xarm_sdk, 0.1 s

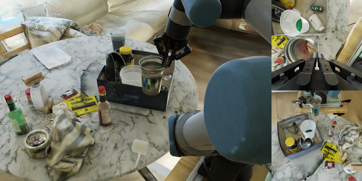R 300 -75 273, 19 7 -98, -91 -36 -20, 4. Camera -57 548 715, 49 -61 -62, -79 -62 0
arm.set_servo_cartesian([299.6, -74.8, 273.3, -168.5, -0.1, -68.3])
arm.set_gripper_position(38)

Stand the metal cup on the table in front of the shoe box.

arm.set_servo_cartesian([283.3, -68.8, 258.5, -168.5, -0.1, -68.3])
arm.set_gripper_position(34)
